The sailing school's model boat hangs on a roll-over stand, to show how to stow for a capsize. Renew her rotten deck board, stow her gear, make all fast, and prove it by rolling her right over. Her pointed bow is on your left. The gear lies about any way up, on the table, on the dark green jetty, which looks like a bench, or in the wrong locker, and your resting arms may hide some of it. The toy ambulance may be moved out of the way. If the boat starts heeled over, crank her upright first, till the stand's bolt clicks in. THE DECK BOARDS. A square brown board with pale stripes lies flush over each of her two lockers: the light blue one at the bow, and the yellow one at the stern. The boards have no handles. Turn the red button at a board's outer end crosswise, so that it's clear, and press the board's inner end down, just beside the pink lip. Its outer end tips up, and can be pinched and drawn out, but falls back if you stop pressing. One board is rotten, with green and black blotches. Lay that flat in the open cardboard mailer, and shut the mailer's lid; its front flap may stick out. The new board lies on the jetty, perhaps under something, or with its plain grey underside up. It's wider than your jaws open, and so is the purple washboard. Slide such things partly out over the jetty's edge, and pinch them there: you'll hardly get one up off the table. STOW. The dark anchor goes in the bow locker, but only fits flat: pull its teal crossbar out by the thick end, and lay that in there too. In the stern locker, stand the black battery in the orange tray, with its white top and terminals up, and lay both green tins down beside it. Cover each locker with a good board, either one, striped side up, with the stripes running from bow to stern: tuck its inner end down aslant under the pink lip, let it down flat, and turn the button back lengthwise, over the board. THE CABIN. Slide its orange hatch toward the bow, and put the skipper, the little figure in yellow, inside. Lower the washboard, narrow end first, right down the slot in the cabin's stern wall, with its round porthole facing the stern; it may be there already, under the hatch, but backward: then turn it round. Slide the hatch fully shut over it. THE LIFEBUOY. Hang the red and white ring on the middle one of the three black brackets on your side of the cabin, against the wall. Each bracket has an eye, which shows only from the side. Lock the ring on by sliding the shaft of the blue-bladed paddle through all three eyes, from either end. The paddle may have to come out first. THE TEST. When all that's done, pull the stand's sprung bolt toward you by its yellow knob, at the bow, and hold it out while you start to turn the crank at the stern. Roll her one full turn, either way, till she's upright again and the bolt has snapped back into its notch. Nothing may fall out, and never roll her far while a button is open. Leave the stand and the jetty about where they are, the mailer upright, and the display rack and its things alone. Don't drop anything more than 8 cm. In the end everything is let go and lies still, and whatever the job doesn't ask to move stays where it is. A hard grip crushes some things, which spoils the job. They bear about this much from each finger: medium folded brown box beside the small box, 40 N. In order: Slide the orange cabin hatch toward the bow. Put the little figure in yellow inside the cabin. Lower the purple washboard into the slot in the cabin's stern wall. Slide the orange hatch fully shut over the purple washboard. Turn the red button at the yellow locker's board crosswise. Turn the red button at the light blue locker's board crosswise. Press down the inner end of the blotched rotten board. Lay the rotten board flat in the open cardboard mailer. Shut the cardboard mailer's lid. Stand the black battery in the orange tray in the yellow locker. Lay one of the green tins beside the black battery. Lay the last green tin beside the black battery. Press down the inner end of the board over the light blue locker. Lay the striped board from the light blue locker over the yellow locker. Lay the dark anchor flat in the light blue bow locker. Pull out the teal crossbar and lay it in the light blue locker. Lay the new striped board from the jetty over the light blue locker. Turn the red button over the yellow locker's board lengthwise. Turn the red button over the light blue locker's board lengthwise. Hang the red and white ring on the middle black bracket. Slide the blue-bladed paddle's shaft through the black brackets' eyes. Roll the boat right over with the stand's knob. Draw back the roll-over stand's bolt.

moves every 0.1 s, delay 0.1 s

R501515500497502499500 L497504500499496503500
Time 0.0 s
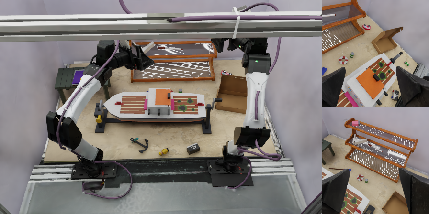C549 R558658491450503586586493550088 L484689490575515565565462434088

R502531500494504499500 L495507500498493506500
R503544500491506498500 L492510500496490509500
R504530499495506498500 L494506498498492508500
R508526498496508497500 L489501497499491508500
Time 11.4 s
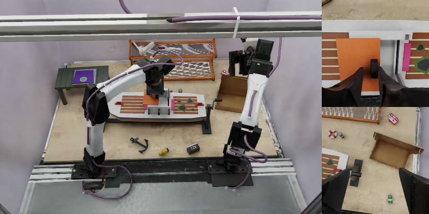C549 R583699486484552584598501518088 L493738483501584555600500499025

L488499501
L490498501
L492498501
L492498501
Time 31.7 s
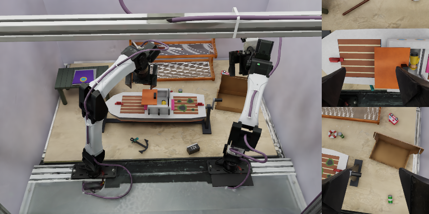C549 R583699486484552584598501518088 L475730490494586550600508498087

L493489525512502491500
L494486526512503489500
L495487527512505489500
L488491529512505490500
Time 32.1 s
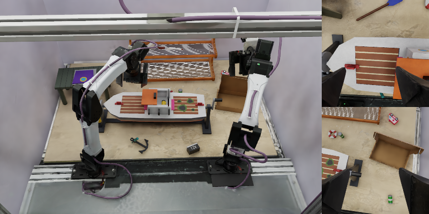C549 R583699486484552584598501518088 L464731494491585552600510501087

L494490526511504491500
L494488528512505491500
L495488529513506491500
L487490531513505491500
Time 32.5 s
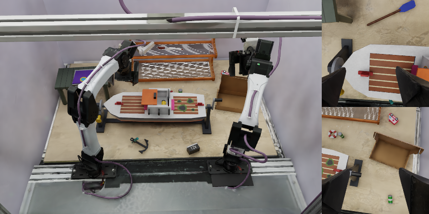C549 R583699486484552584598501518088 L455732498490584553599509504087

L492489528512505491500
L492487531514505491500
L493487532514506492500
L487489534514506492500
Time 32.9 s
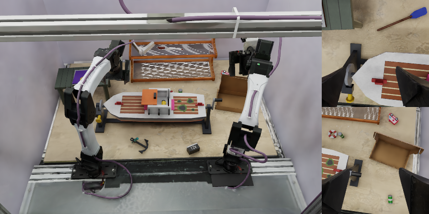C549 R583699486484552584598501518088 L444734502490583554600508506087

L492487532514505493500
L491486533515506493500
L491486534515507494500
L484486537515506494500
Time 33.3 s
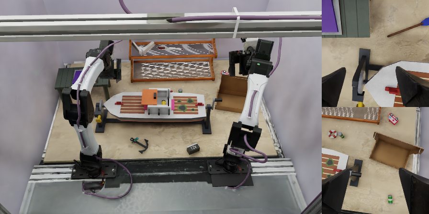C549 R583699486484552584598501518088 L434735506490582556599507508087

L489485534515505494500
L488487535515506495500
L489490537514507495500
L482492540514507495500
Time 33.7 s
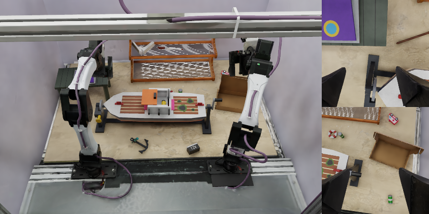C549 R583699486484552584598501518088 L423734509489580559599506510087

L488493538513506496500
L486494541513506496500
L487494543514507497500
L483492546515506496500
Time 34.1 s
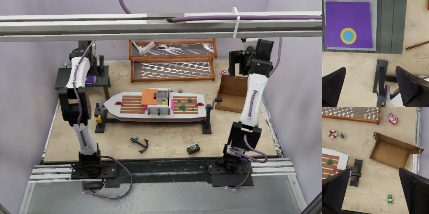C549 R583699486484552584598501518088 L413736512489580560599505512087

L484488544515505497500
L487485543515506497500
L493480543516507498500
L495477543517507498500
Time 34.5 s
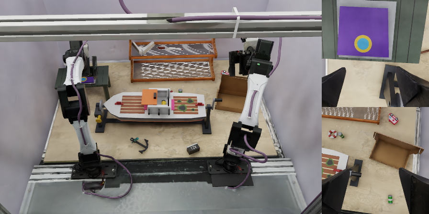C549 R583699486484552584598501518088 L404739515489580559599504514087

L497478542517507498500
L497479540516506499500
L500479538516506499500
L502479538516506499500
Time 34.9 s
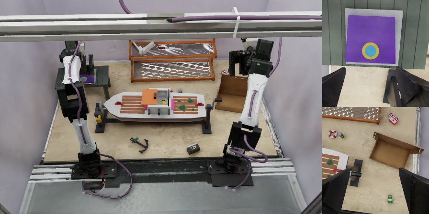C549 R583699486484552584598501518088 L400739518489579561599503514087

L502479537516506499500
L501479537516506499500
L500479537515506499500
L503479536515506499500
